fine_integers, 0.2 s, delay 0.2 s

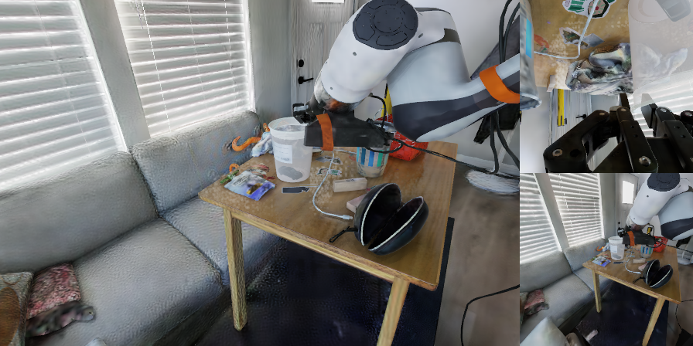R 571 115 134, 67 -43 -61, 59 80 9, 21. Camera 149 598 345, 71 -52 -47, -62 -79 -6
57052,11516,13404,7453,21063,-2459,2136

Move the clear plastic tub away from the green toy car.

57192,11559,13219,7483,20985,-2357,49
